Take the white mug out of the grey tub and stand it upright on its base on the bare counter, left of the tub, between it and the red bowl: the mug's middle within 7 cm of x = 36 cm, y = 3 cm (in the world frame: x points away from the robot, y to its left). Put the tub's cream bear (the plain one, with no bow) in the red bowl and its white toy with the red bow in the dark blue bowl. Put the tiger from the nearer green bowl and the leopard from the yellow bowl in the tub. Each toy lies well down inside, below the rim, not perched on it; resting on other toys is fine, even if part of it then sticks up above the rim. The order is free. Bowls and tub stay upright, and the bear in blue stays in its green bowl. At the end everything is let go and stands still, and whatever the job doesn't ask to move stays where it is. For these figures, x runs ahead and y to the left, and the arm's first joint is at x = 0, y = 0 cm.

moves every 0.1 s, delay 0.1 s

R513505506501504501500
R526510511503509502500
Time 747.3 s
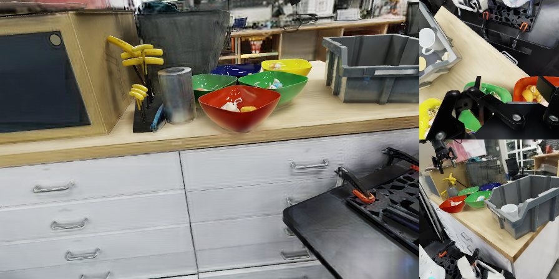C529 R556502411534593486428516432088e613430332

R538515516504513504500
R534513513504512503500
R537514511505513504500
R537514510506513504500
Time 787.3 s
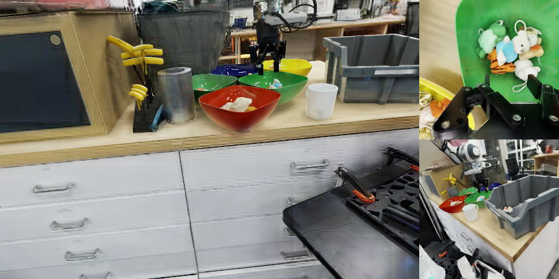C529 R547557462506599489410500456063e597443372

R502544495502497502500
R502535496502497502500
R502524497502498502500
R502520496502498501500
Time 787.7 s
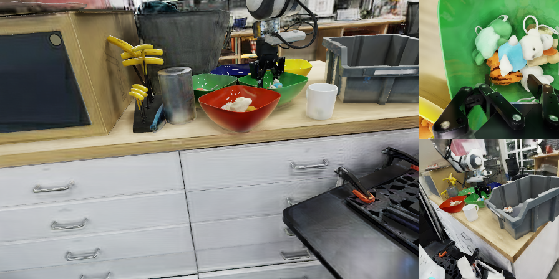C529 R547569461506599489411500455063e595446376

R502519496502498501500
R501516497502498501500
R500510499502498502500
R500507499502498502500
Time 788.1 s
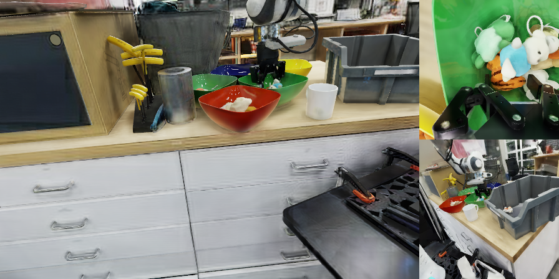C529 R548572460507599488411500455063e595447377

R500506499502498502500
R500506499502498502500
R501506499502499502460
R501505498502500501460
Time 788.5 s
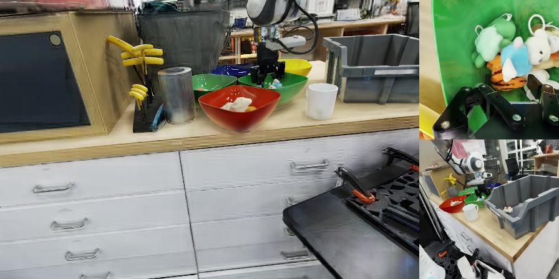C529 R547572461506599489411500454062e595447377

R501505497501500501460
R501503496500500501460
R501501496500500500460
R501501497500500500460
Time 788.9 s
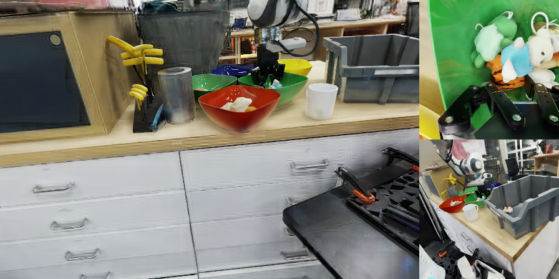C529 R547574461505599491412500453047e595447377

R502501497499500500460
R502501497
R501501497
R501501497
R501501497
R498492502
R495484508
R493475512
R491466517
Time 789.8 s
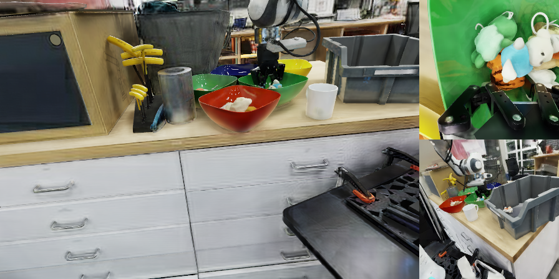C529 R547573461505599491412500453047e595447377

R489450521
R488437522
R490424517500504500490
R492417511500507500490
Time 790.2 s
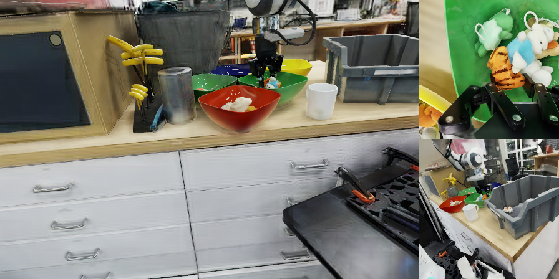C529 R546564464506599490412500453044e595446376

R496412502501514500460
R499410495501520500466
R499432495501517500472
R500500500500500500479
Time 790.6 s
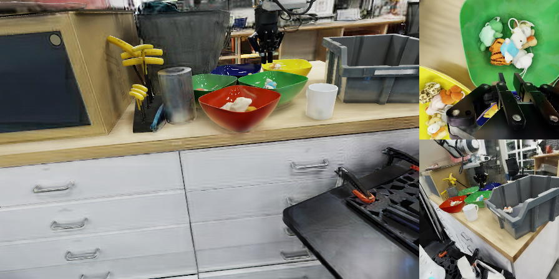C529 R546543465504599491407501462018e598442370

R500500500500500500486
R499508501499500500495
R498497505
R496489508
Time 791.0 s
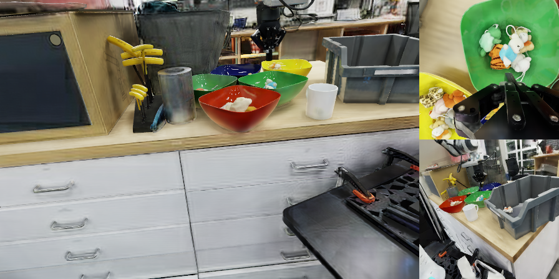C529 R547543463505599489407501463000e599441369

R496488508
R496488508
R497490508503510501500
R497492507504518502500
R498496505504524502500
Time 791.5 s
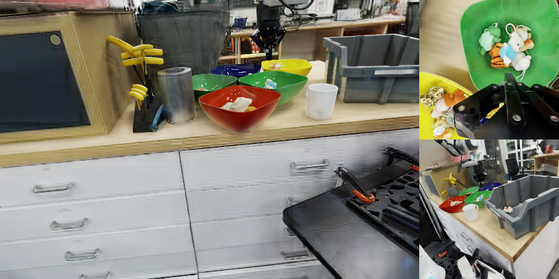C529 R547542464504599490406501466000e599441369

R498500501504528501500
R499503497504529501500
R500504495504530501500
R500503494504530501540
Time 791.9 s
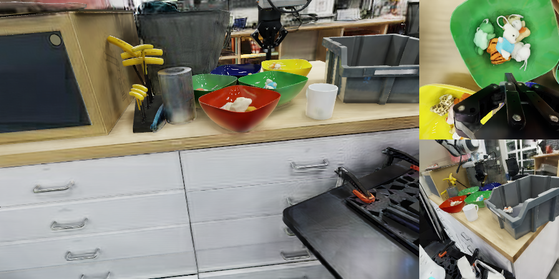C529 R547543466501600493400500490000e600440368

R500503494504530502540
R500502494504530502540
R500502493503530502540
R500503493503530502540
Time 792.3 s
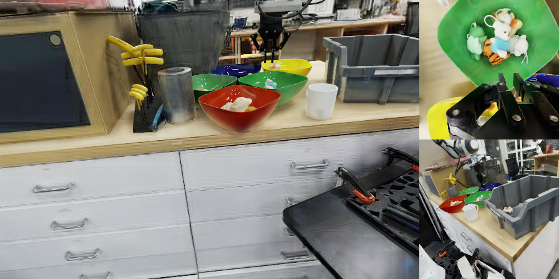C529 R547545466498600497402498519025e600439366

R500503493503530501540
R500503494504530501537
R500503494504530501528
R501502494504530501519
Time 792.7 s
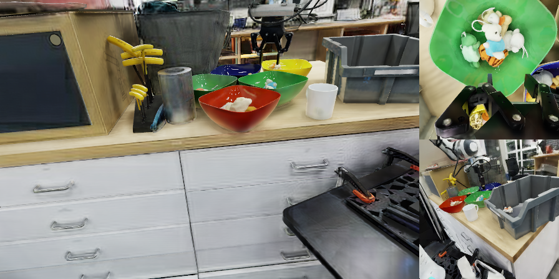C529 R547547465496600501411496546060e601438364

R502502494504530501510
R503502495504530501500
R503502495504530500500
R503503496504529500500
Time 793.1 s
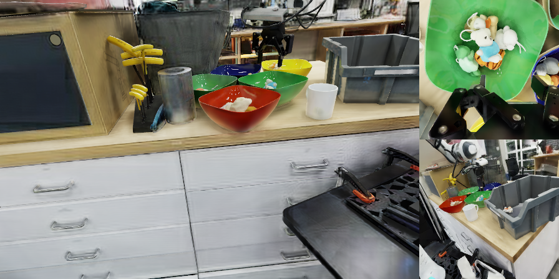C529 R547549465494600505428493569075e601437363

R503503496504529500500
R503503496504529500500
R503502496505529499500
R503500496504521499500
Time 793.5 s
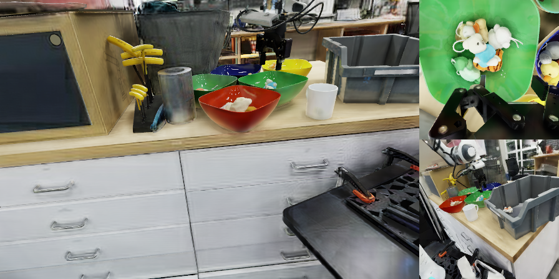C529 R548551464495599509451490587075e601437362

R501498496503513499500
R501496497502507499500
R502495498502504499500
R501495499502502499500
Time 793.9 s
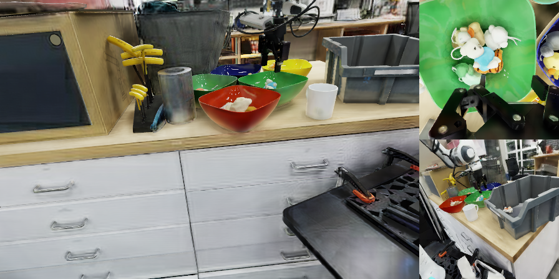C529 R548552464496599511463489592075e601437361

R501496499
R500497498
R500498498
hold
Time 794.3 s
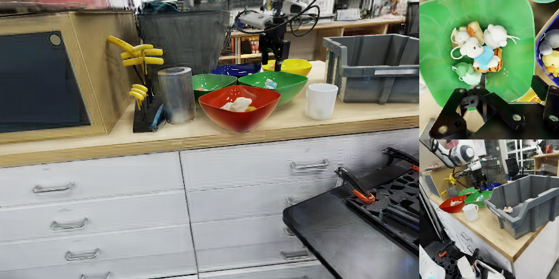C529 R548551464497599512464487592075e602436360

hold
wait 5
R497510492498499500500
R495521484497497500500
R494529479496496500500
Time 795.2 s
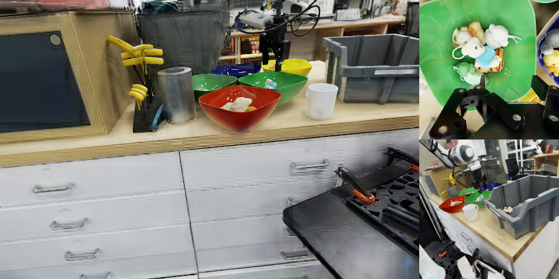C529 R549552462497599512464488592075e602436360

R492534478495496500500
R493533485496496501500
R493530493497497501500
R494528498498498502500
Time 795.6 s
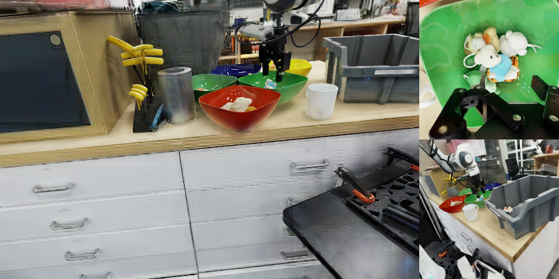C529 R548560456498600509461491592075e601437360

R494527501
R494520501
R495518502
R495516503
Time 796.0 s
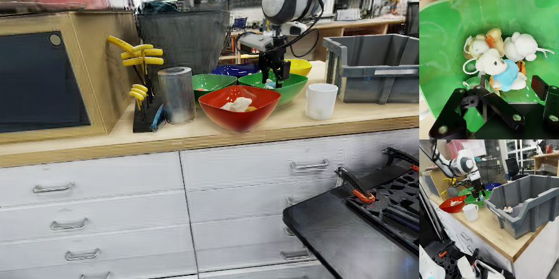C529 R548566456499600509461491592075e599438363

R497514505
R498513507
R501511508
R504509509498499502500
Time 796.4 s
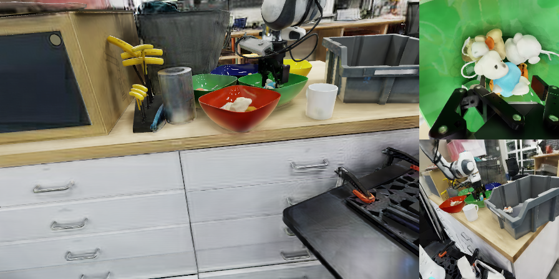C529 R548569456498600509461491592075e598439364

R504507509
R505506509499500502500
R505506509
R504506508
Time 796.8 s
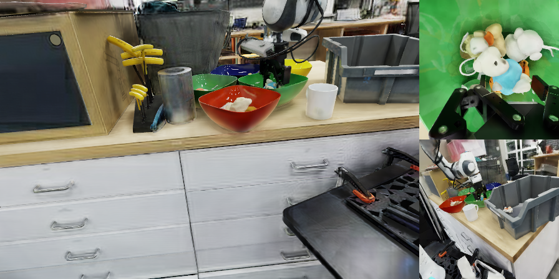C529 R549570457498600509462491592075e597439365

R503506506
R501506505
R501505504
R500505504
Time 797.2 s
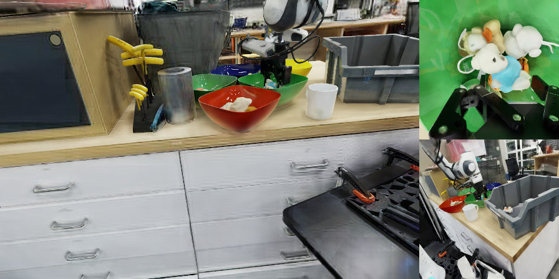C529 R550570458498600509463491592075e598440366

R500505504
R500505504
R500504504
R498502503
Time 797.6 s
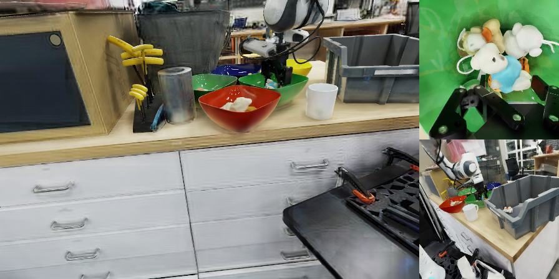C529 R551571458497600508462491592075e598440366

R497501503
R497500502
R498500501
hold
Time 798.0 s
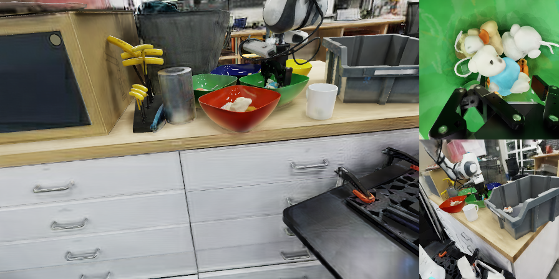C529 R550572459496600508461491592075e597440367

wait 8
R501501498
R501504497
R501505496
R501507495
R501510494
R501509495
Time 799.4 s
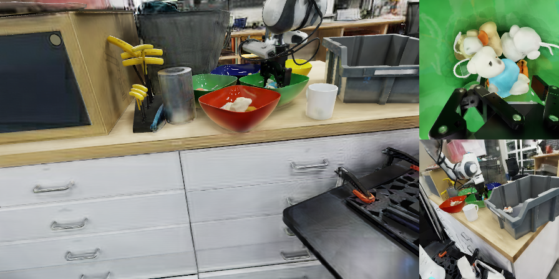C529 R550573459497600508461491592075e597441368

R501508495
R501506496
R501504497
R501503497
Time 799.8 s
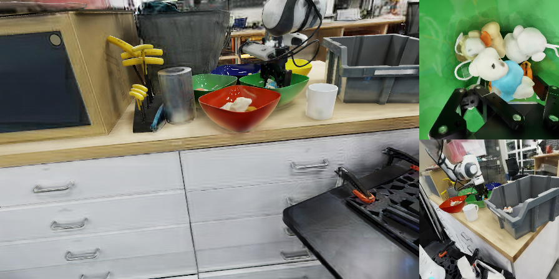C529 R550574458497600507461493592075e597441368

R501503498
R501503498
R500503498501501500460
R500501498500501500460
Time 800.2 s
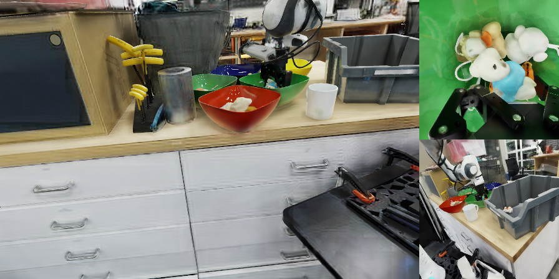C529 R550575458497600507461492592074e596441368

R500500499500501500460
R500500499500501500460
R500500499500501500460
R500500499500501500460
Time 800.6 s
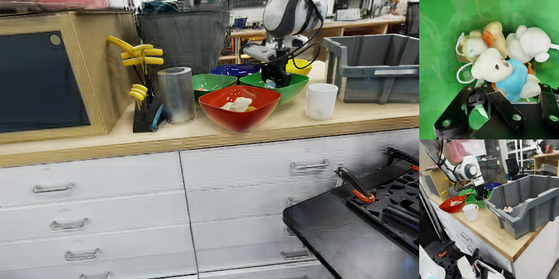C529 R550575458497600508461492592059e596441368

R500499499500501500460
hold
hold
R500500499500500499460
